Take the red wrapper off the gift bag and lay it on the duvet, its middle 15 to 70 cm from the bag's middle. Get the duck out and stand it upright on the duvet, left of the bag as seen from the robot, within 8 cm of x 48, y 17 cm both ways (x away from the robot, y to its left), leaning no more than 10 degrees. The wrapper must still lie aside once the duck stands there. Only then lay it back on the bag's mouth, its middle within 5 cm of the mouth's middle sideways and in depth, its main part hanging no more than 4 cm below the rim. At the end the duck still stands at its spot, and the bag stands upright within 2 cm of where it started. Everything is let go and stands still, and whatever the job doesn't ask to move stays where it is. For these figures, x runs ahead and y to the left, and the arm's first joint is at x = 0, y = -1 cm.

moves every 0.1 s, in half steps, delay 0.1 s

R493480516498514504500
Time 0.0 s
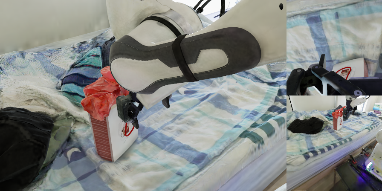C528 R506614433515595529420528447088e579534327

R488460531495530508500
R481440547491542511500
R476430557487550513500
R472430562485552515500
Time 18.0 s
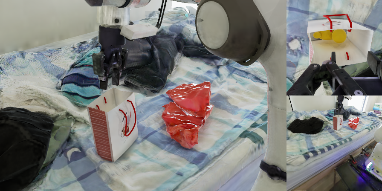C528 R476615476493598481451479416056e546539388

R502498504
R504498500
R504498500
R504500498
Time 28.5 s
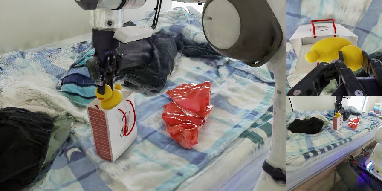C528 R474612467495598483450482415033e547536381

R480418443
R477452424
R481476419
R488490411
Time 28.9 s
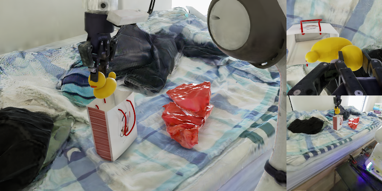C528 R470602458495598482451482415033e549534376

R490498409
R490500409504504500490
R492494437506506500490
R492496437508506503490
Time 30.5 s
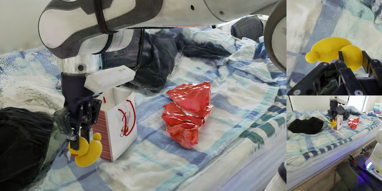C528 R465624416497598480450481415033e557529355

R488572505506502502490
R484568507506502502490
R481546509
R479536513
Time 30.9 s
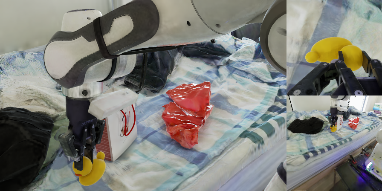C528 R466637415497598481449482416033e555530356

R477524513
R477520515504500504490
R477516513504498504490
R477512513504498504490
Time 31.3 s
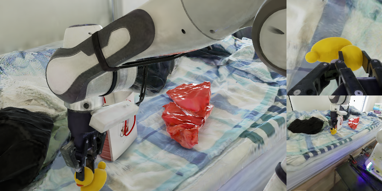C528 R466645415497598481448482417033e554530358

R477506513504498504490
R477504513504498504490
R475502512504498504490
R475502512504498504490
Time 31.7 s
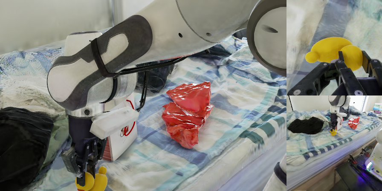C528 R466648415497598481448482417033e553530360

R475500512504498504490
R475500512506498504490
R475500512504498504530
R475500512504498504530
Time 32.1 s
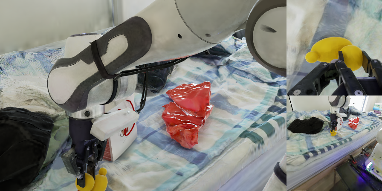C528 R466648415497598481448482417033e552530360

R475498512504498504530
R477498513504498504522
R477492513504496504514
R479488511504496504505
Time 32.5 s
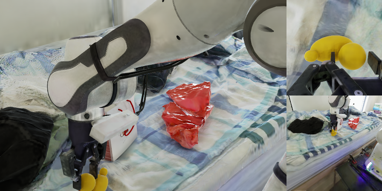C528 R465650415496598482448482417063e552530361

R483488509
R489490509
R495494510
R499498508
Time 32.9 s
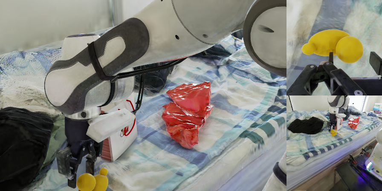C528 R463648416495598483449483416063e552530361

R504500504
R504502500
R504500498
hold
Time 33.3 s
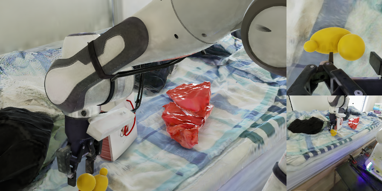C528 R463648417494598483449482416063e551530361

hold
R504498498
R504498498
R504498498
R504498498
R504498498
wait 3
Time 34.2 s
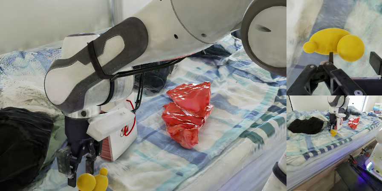C528 R463649416495598482450482416063e551530361

hold
R502460502500502498500
R502420502
R506380506502514498500
R511354511504526498500
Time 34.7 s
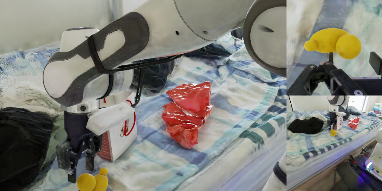C528 R463641417496598482449482416063e553530358

R531366524504538496500
R548386537504542496500
R565428552504544496500
R572460561502544496500
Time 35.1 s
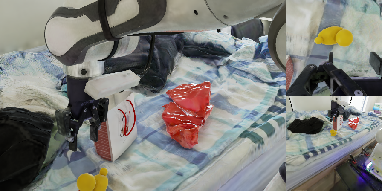C528 R469622421494599485436485425063e558529352

R565482556502538496500
R565496554500536496500
R567502554502536496500
R571504557502538496500
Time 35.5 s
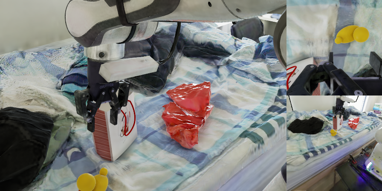C528 R477619430494599487425487435063e560529350

R554506538502528496500
R556506538502528498500
R558506540502530498500
R569506549502534496500
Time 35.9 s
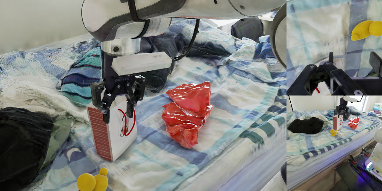C528 R486619438494599489417489446063e561529351

R554506538502528498500
R556508540502528498500
R557508544502530498500
R567510552502532498500
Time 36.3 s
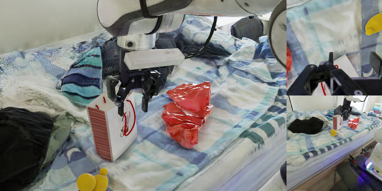C528 R496618446495599490410491458063e561529351

R551510541502526498500
R551510545502528498500
R551512549502530498500
R558512560504534498500
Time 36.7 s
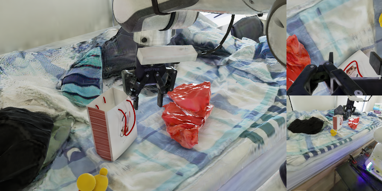C528 R505618452495600492405493468063e562529352

R543512553504526498500
R544512559504528498500
R544510567504530498500
R551510575506534498500
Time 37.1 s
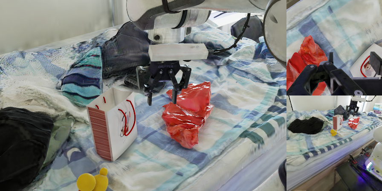C528 R515618458497600493402495482063e562529353

R538510565504526500500
R540512567504528500500
R544514571504530500500
R553514580506534498500
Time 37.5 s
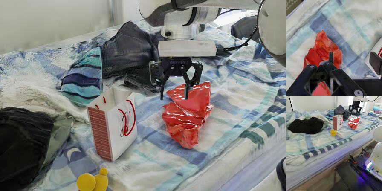C528 R523618466497600494400497495063e562529357

R538514567506526498500
R540518567504526498500
R542524569504528498500
R551528577506532498500
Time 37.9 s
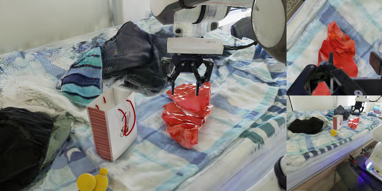C528 R532619473498600496400498507063e562529362

R559538582506532498493
R561546584506532498493
R555548580504530498495
R538540565504524498500
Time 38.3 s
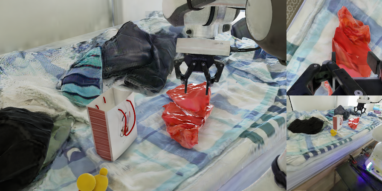C528 R542624482499600497402499521055e562530368

R528538558504520498495
R523534552506518498495
R521532549506516498495
R519530545506516498500
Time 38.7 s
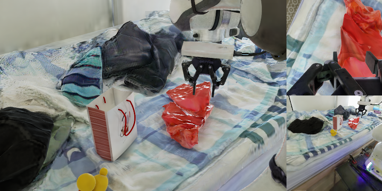C528 R547627487499600497404500527050e562531373

R515526541504514500500
R512524537504512500500
R510522535504512500500
R508522533504510500500
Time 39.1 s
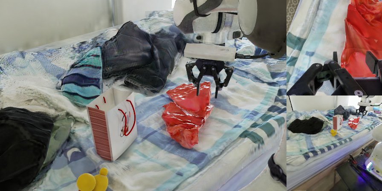C528 R550630491500600498405500532050e562532376

R508522533504510500500
R508520533506510498500
R504518528506510500500
R500516524506508500500
